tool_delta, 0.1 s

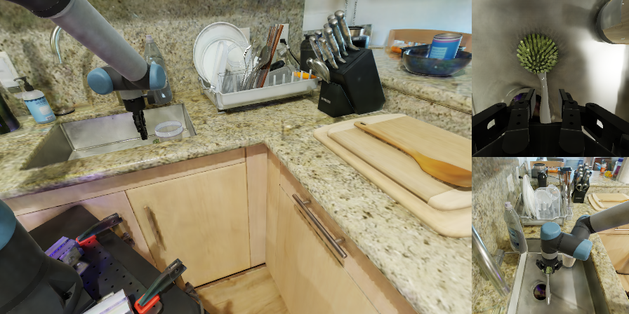R -403 416 857, 0 100 0, 29 0 -96, 30. Camera 509, -3 54 84, 100 6 0

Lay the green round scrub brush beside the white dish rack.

R486494529500500500499
